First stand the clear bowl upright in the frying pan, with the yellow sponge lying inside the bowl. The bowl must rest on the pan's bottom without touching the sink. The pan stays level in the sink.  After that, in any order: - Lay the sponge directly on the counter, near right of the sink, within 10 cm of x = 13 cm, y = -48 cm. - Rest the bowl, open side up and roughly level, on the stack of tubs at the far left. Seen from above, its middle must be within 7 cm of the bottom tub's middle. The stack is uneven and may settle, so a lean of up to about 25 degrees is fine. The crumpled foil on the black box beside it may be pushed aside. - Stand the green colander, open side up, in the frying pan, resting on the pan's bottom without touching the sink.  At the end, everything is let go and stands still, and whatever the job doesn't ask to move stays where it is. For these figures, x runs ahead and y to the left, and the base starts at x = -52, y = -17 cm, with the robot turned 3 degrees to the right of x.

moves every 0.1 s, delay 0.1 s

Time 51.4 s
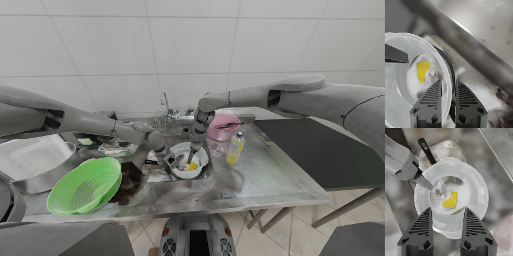C533 R497639377482597516542493591102e573534326 L469660363519597513432522430045e406516311 E500533

R490529510498503498500
R490535513498503498500
R491522505
R493523502
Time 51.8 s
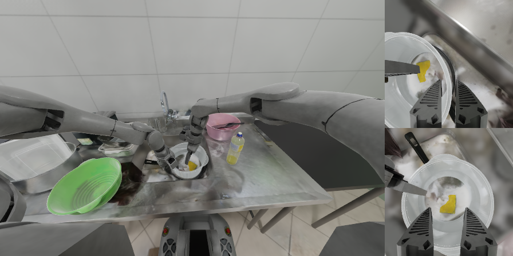C533 R494649381484598514545495589102e563539326 L469660363519597513432522430045e406516311 E500533

R494531503
R494539503
R494525500
R495521499
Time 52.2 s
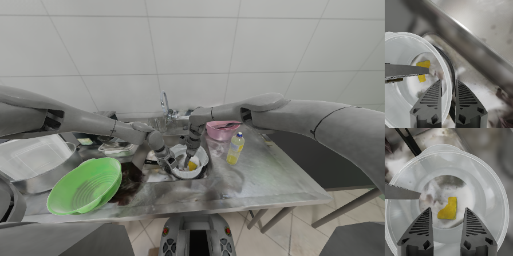C533 R492660383484598514545495589102e557546323 L469660363518597513432522430045e406516311 E500533

R496523502
R496526501
R495524500
R496520499
